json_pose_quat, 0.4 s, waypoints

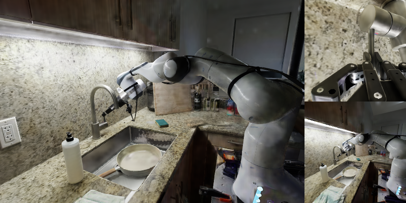R 858 -223 132, 65 44 -61, -50 86 9, 11. Camera 125 546 476, 42 -87 -25, -90 -43 -2
{"arm": {"position": [0.858, -0.223, 0.132], "rotation": [0.412, -0.212, 0.873, 0.153], "gripper": 0.011}}

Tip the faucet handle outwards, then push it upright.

{"arm": {"position": [0.852, -0.211, 0.137], "rotation": [0.393, -0.247, 0.882, 0.080], "gripper": 0.000}}
